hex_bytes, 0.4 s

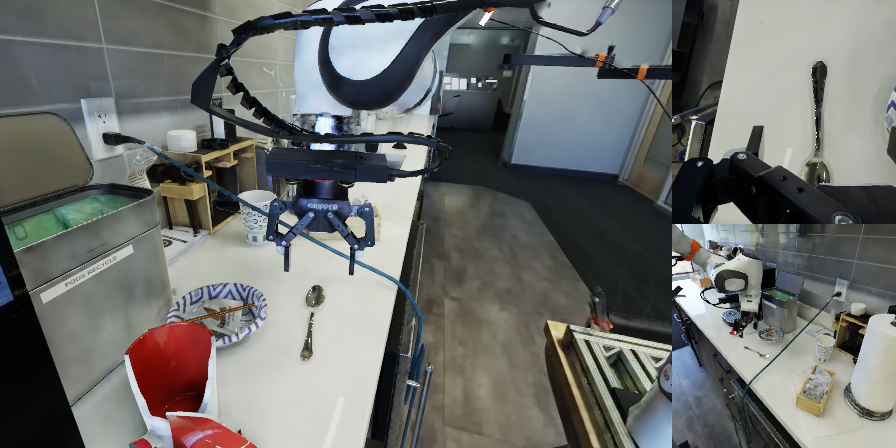R -12 271 438, 0 98 -19, -100 0 4, 89. Camera 387, 2 40 92, 100 -5 0

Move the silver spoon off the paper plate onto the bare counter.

done
